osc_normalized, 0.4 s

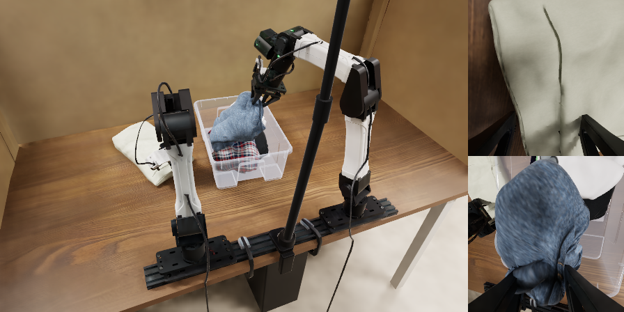R 336 -53 270, 20 35 -92, -4 -93 -36, 37. L 384 239 38, 30 13 -95, 89 33 32, 58. Camera -559 313 867, 72 -23 -65, -31 -95 0

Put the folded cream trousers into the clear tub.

[0.007, -0.214, -0.393, -0.070, 0.011, 0.004, 1.00, 0.002, 0.001, -0.077, 0.008, -0.015, -0.006, -0.19]
